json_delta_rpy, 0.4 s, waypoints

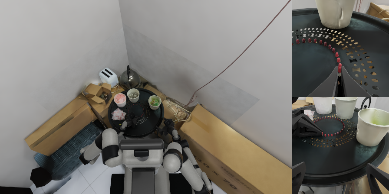R 309 -122 89, 67 66 -34, 70 -71 1, 89. L 391 58 15, 58 -74 -33, -78 -62 1, 4. Camera -172 -37 1305, 51 3 -86, 1 -100 -2

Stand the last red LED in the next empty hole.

{"right": {"position": {"x": 0.5, "y": -1.8, "z": -1.7}, "rotation": {"roll": 0.0, "pitch": 0.3, "yaw": -0.2}, "grip": 1.00}, "left": {"position": {"x": -0.4, "y": 1.4, "z": -3.0}, "rotation": {"roll": 2.6, "pitch": 1.6, "yaw": 0.0}, "grip": 0.19}}
